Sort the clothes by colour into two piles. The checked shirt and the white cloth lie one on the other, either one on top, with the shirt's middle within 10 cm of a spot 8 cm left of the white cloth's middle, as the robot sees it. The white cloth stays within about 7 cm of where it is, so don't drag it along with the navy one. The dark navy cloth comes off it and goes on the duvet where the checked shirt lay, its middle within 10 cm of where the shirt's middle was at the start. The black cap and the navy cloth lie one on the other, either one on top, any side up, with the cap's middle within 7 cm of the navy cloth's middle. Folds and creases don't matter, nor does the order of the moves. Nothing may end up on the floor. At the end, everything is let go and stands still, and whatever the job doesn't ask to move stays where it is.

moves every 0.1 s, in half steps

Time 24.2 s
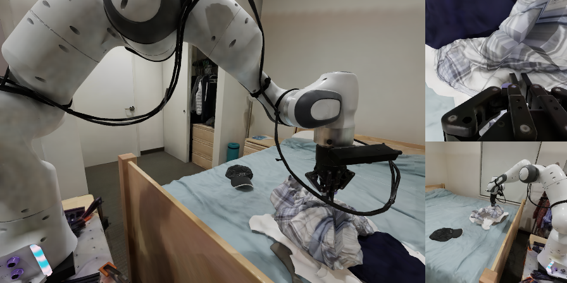C515 R588571360515599498401515496010e465469346

R525526511509496491491
R526514512509496491491
R525512515511496490491
R526510514511496490491
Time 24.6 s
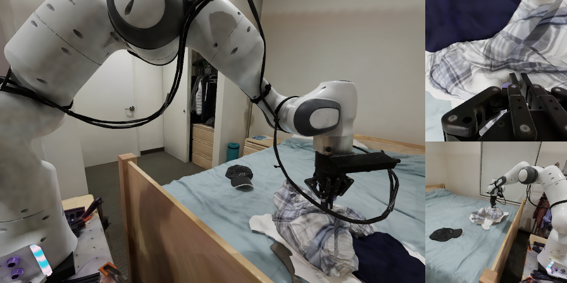C515 R588575359515599498401514496010e466470346

R526512514511496490491
R527514516511496490491
R527516516511496490491
R528516518511496490491
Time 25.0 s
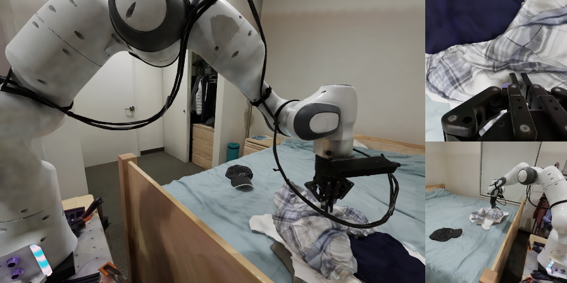C515 R588578359515599498401515495010e467471346

R526512519511496490491
R526506519511496490540
R525502517509498491540
R524496513510498493539
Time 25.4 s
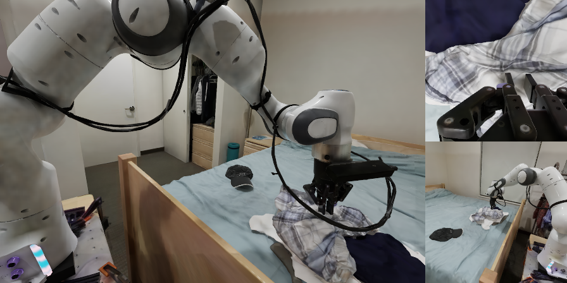C515 R589580360516599498401515495024e468473346

R522490510510498493530
R522484510510498493522
R517484508508498494513
R511488506505498497500
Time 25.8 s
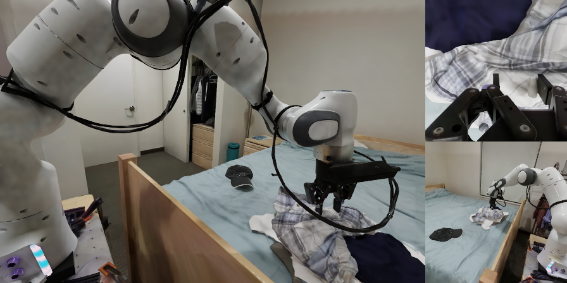C515 R591580360518598501402518495051e468473345

R507492506
R505492506
R503496505
R500498504
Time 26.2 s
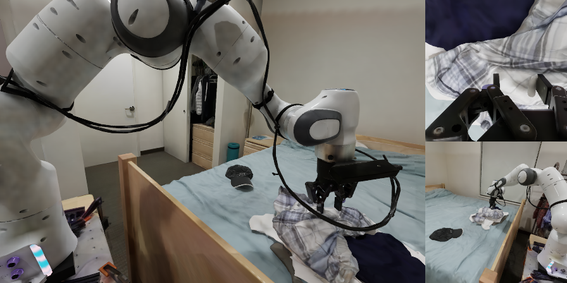C515 R592579361519598503402519495050e468473345

hold
hold
hold
R497502499
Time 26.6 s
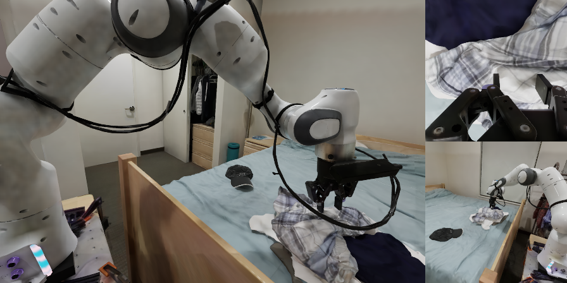C515 R592578361519598503402519495050e468473345

R497502499
R497502499
hold
hold
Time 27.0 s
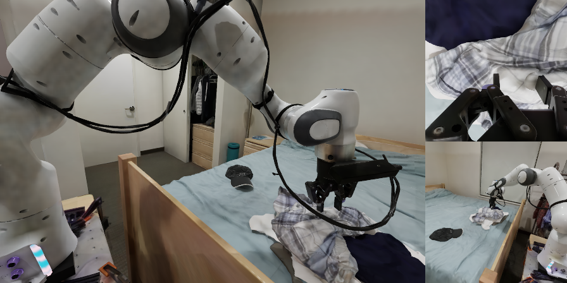C515 R592579361519598503402519495050e469473345

hold
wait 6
R498468496500508500500
R497438493502516499500
R497422488506530499500
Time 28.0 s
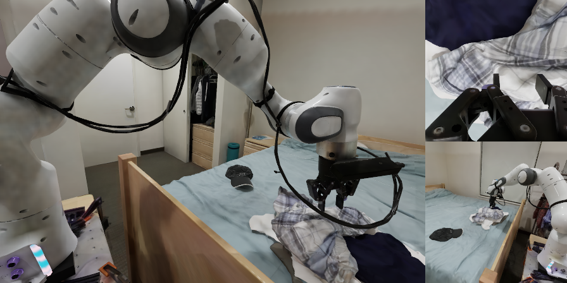C515 R593576361519598503402519498050e468473345

R493416486508540498500
R492420482508546498500
R490428478508550498500
R492438473509552500500
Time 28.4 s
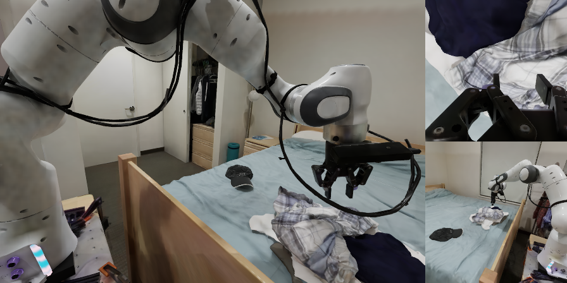C515 R594564358521598504404520520050e466469344

R494446468511552499500
R501452460511552499500
R505458454510552498500
R509466449508552498500
